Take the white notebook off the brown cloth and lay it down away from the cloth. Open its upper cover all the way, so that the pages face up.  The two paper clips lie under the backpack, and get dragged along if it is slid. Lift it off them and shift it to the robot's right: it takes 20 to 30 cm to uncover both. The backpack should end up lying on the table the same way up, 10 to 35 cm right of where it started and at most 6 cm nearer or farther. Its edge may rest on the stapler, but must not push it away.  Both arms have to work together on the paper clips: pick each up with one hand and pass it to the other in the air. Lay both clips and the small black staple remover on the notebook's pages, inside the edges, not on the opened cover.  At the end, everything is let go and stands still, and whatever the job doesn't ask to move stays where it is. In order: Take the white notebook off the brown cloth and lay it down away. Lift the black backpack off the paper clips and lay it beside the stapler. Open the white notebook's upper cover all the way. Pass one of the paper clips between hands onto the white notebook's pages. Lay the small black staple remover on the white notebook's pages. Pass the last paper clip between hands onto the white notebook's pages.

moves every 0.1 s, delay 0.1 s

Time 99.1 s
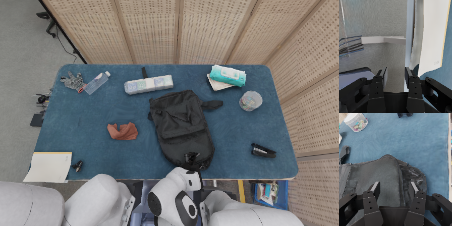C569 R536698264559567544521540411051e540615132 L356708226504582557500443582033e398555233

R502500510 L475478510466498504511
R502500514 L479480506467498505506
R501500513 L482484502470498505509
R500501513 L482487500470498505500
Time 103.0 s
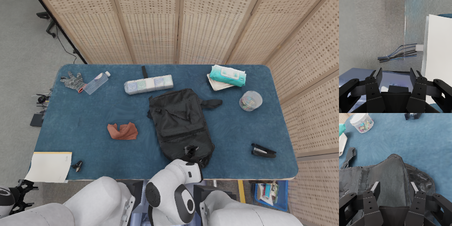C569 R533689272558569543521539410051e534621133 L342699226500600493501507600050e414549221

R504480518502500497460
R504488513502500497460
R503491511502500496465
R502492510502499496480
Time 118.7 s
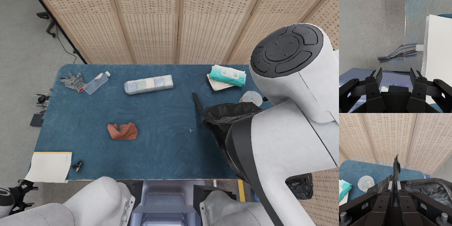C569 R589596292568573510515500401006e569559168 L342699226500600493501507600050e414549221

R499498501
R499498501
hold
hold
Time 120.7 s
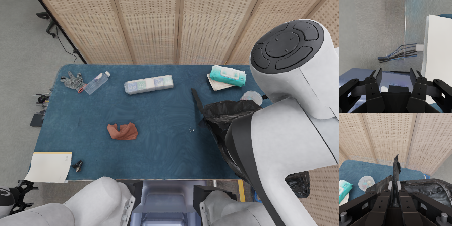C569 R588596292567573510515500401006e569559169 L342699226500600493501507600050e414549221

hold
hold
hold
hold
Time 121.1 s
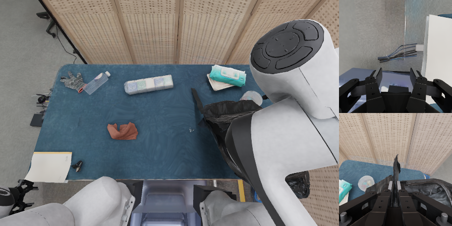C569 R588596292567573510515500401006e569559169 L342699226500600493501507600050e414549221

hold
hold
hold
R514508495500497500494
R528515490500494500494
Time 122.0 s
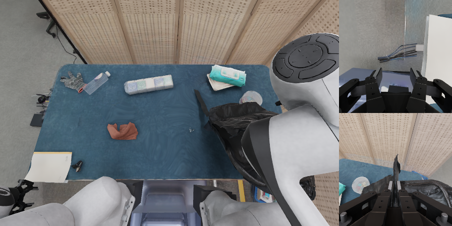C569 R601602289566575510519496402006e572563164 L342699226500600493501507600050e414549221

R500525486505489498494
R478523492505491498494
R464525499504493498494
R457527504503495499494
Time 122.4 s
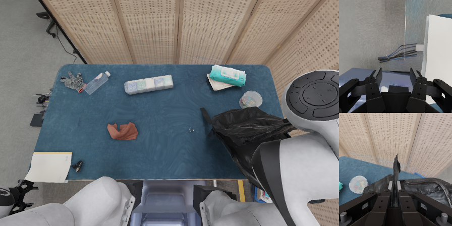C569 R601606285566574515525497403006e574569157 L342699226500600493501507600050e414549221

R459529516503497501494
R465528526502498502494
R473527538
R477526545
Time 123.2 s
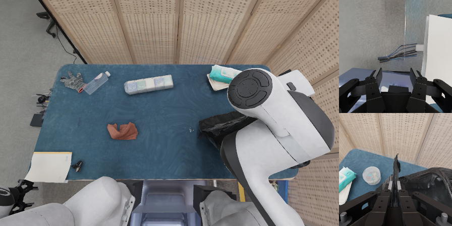C569 R586616300566573519529499404006e571558170 L342699226500600493501507600050e414549221

R490523525
R496532504500501500494
R501540487
R504547475499501500494
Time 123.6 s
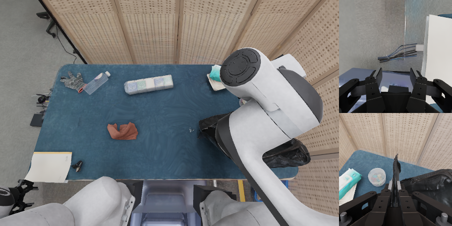C569 R584615308566572519529498404006e569554179 L342699226500600493501507600050e414549221

R506554468498500500494
R506560462497500501494
R505565460497500502494
R503566462498500503493
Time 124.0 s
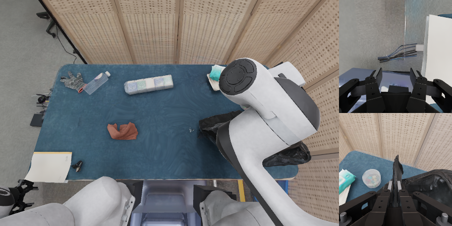C569 R587619303569571516528494404007e569555176 L342699226500600493501507600050e414549221

R499555473500499504492
R496541485503498504492
R496537489503499505491
R496536491503499505491
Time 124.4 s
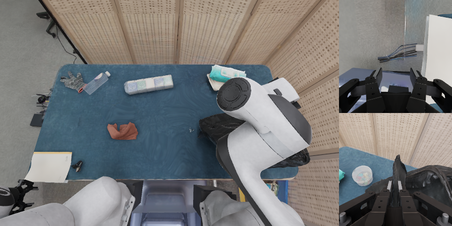C569 R588625296570570513527491404008e570557173 L342699226500600493501507600050e414549221

R496536492503499505491
R496536492503499505491
R496536492502499505491
R496536492502499505491
R496536492502499505491
R496536492502499505491
R496536492502499505491
R496536492502499505491
R496536492502499505491
R500500500500500500491
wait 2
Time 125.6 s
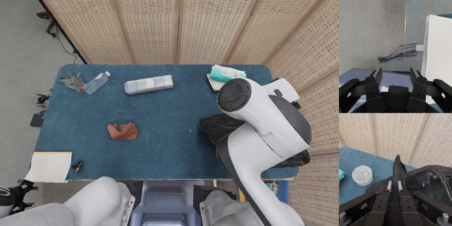C569 R589624296570570513527491404008e570557172 L342699226500600493501507600050e414549221

R498504501
R498506500
R498507500
R498507500
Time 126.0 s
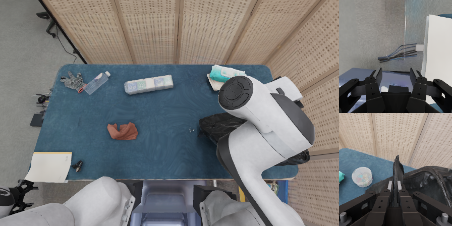C569 R589623296570570513526491404007e570557172 L342699226500600493501507600050e414549221

R496496501502498503493
R494484501505498505493
R492475504507497506493
R490467505508497508493
R487471510507497507493
R485478514505497505494
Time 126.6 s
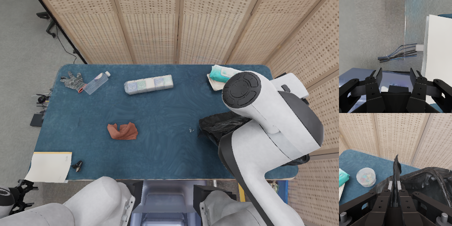C569 R588618298568572516527496404006e571558171 L342699226500600493501507600050e414549221

R484484517502498503494
R485487520
R485487524
R485488527
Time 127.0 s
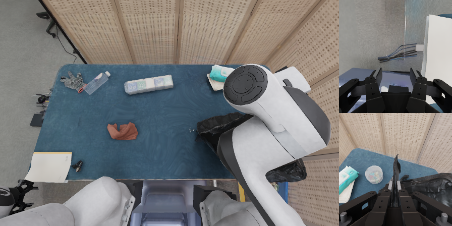C569 R583616301565574520530500405006e571557172 L342699226500600493501507600050e414549221

R488487524
R491486518
R495487512
R497486508
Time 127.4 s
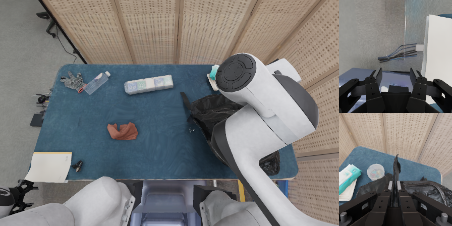C569 R580616306565574519530498405006e569554178 L342699226500600493501507600050e414549221

R498487505
R499487504
R499488503
R499492502
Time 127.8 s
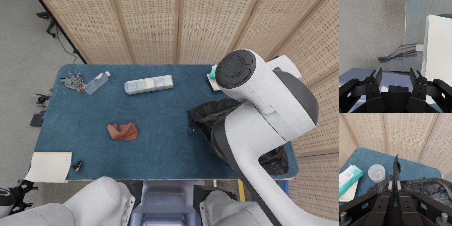C569 R580614307565574520530500405006e569554179 L342699226500600493501507600050e414549221

R500496500
hold
R501501498
hold
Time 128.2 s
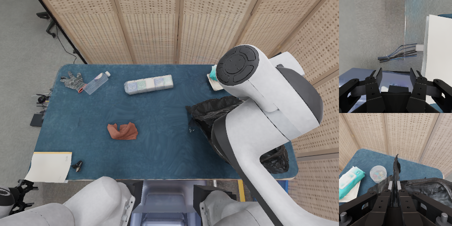C569 R580612308565574520530501405006e569554179 L342699226500600493501507600050e414549221

hold
hold
hold
hold
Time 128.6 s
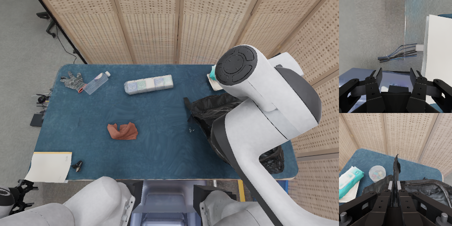C569 R580613307565573520529500404006e569554179 L342699226500600493501507600050e414549221

hold
hold
hold
hold
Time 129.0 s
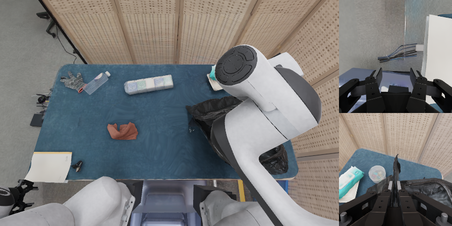C569 R580613307565573520529500404006e569554179 L342699226500600493501507600050e414549221

hold
R496507502
R492514504500500499494
R491522504
R492528503
R498530495
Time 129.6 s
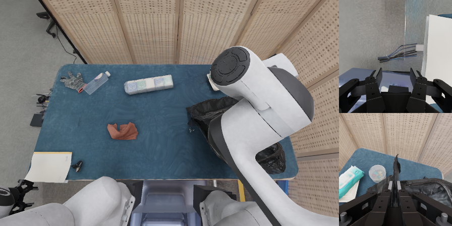C569 R578615308566573519528499404006e569553181 L342699226500600493501507600050e414549221

R503531488
R508530479
R512528473501498500494
R515527469
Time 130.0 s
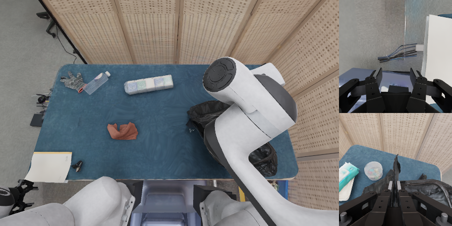C569 R578623306566573515526496404006e568552182 L342699226500600493501507600050e414549221

R518526466502497500494
R521527466501497499494
R523529466500496499494
R524531470499496499494
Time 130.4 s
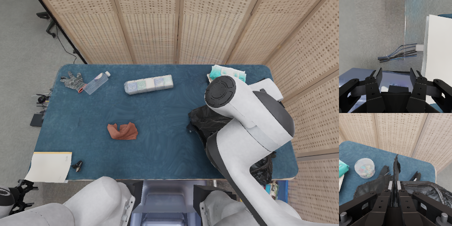C569 R581630298567573512525493404006e570555177 L342699226500600493501507600050e414549221

R523532473499496499494
R523531478498495499494
R522531482497495499494
R517523487499495499494
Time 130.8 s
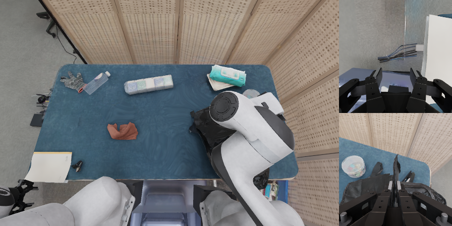C569 R586638291568572509525489404006e571557173 L342699226500600493501507600050e414549221

R511515492500495500494
R507510494501495500494
R506508495501495501494
R506508495501495501494
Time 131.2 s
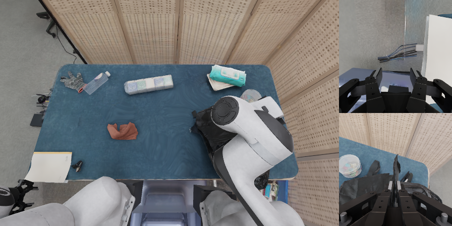C569 R588640289569572508525487404006e571557173 L342699226500600493501507600050e414549221

R506508495501495501494
R505508495501496501494
R503507495501497501494
R500505496
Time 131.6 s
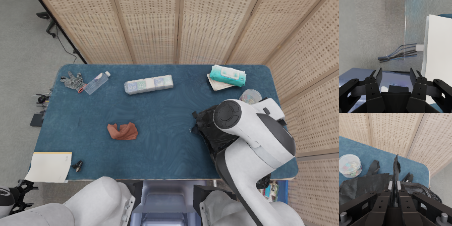C569 R590642289569572510527487405006e571558171 L342699226500600493501507600050e414549221

R499502498
R498501500
R498500502
R498500502
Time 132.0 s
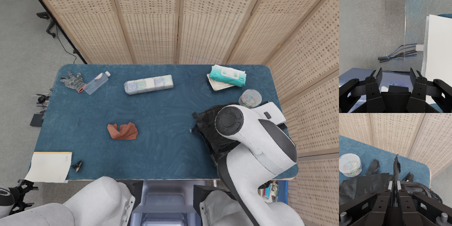C569 R590642287568572512529488405006e571560168 L342699226500600493501507600050e414549221

R498500502
R498500502
R498500502
R498500502
R498500502
R498500502
R500497505
R501493508
R504492510
R507493511
R511496511
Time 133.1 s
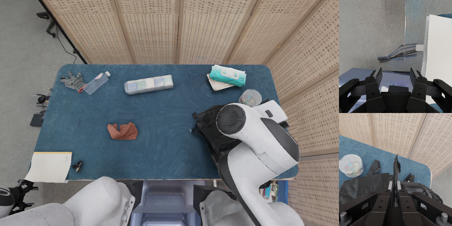C569 R590641289568572513530489405006e571560168 L342699226500600493501507600050e414549221

R515499510498502499494
R517500510498502498494
R520500511498502498494
R517500509498502497494
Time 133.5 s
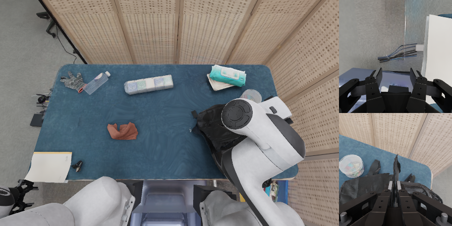C569 R592640290567574512530488405006e571559169 L342699226500600493501507600050e414549221

R514499507499502497494
R511498505499501497494e498494510
R510498504499501497494
R509497503500501497494
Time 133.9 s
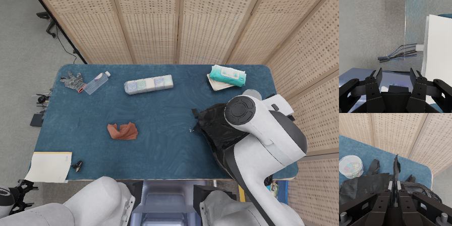C569 R594641292566574511530487405006e571558171 L342699226500600493501507600050e414549221

R508497503500501497494
R507498502500502497494
R505499501
R504500500
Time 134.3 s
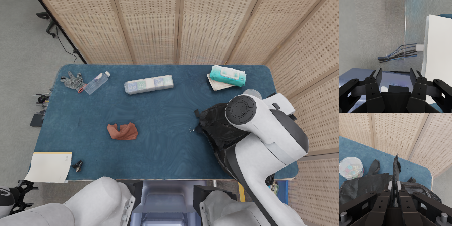C569 R595640292568573511530486406006e571557172 L342699226500600493501507600050e414549221

R503499499
R502499498
R501499498
R501499497
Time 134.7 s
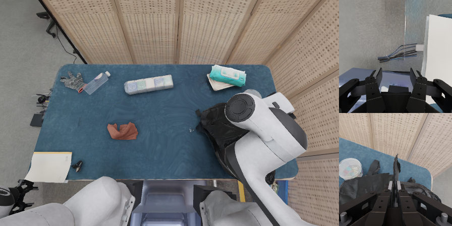C569 R596640293568572510529486405006e570556173 L342699226500600493501507600050e414549221

R501498497
R500499498
R500499498
R500499498
R500499498
hold
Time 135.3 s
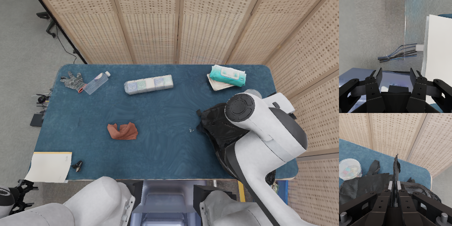C569 R596640293569572510528486405006e570556174 L342699226500600493501507600050e414549221

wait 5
R500507495499499500494
R501515491
R502523488497499500494
R503531485496499500494
R503536486496499500494
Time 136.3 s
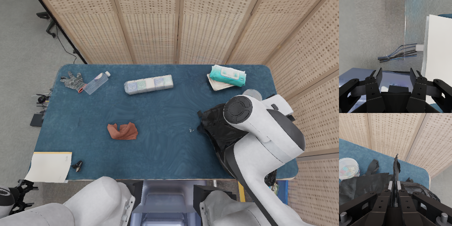C569 R597643290570571508528483405006e570556174 L342699226500600493501507600050e414549221

R502539488495499500494
R501541491496499501494
R501542493497499501494
R501542494
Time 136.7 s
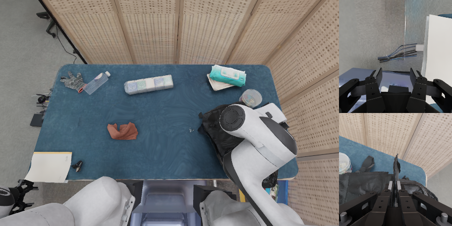C569 R598650286571570506527480406006e569556175 L342699226500600493501507600050e414549221

R501541495
R499532498500499503514
R498523501500499503512
R498515503500499503512
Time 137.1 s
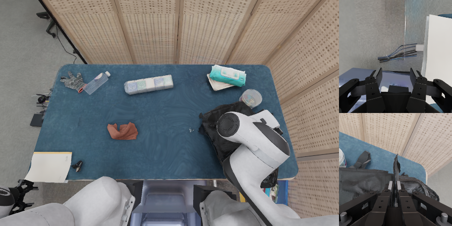C569 R599659284572569504527478406015e568554178 L342699226500600493501507600050e414549221

R497512504501499503500
R496512504501499503500
R496512504501499503500
R496511502e505497509
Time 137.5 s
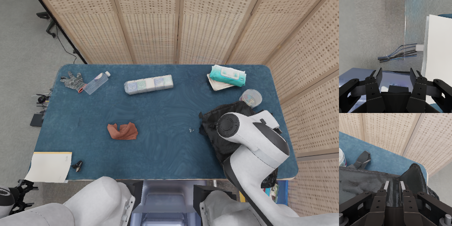C569 R599659284571570505528479406018e568554179 L342699226500600493501507600050e414549221

R498509500e505498507
R498506499
R496502500
R496499501
